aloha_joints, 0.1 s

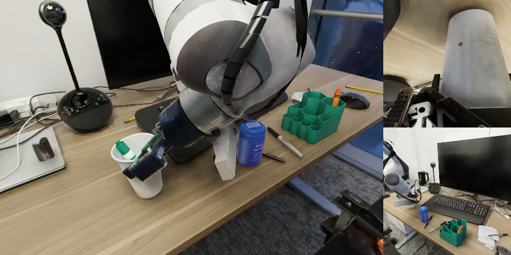R joints 40 47 -8 -100 133 160 -142, 609 392 79, 47 56 -68, -76 65 0, 83. Camera 252 455 368, 75 -39 -54, -48 -87 -4
[0.705, 0.826, -0.143, -1.753, 2.329, 2.791, -2.474, 0.94]

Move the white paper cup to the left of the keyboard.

[0.705, 0.826, -0.144, -1.751, 2.330, 2.791, -2.474, 0.93]
